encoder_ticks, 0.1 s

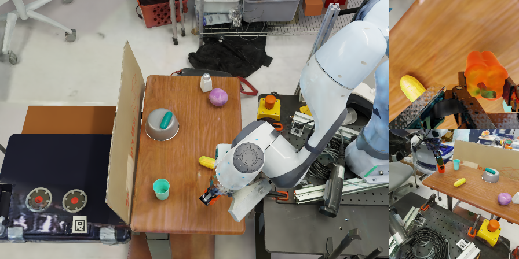R joints 16 13 8 -135 -32 151 91, 501 197 89, 20 -15 -97, 64 77 2, 41. Camera 517 695 1250, 4 -52 -85, -100 -8 0
2229,2194,2136,512,1679,3771,3088,41

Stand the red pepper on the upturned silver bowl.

2164,2145,2136,522,1756,3740,2892,0
